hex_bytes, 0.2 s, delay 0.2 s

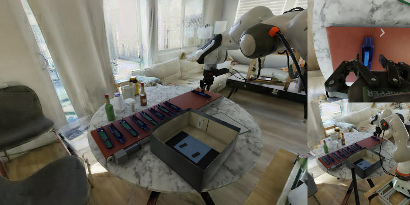R 375 418 966, -2 100 2, -80 -1 -60, 59. Camera 510, -1 46 89, 100 3 0

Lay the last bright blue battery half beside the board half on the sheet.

7FB8007F27FE7F7805556
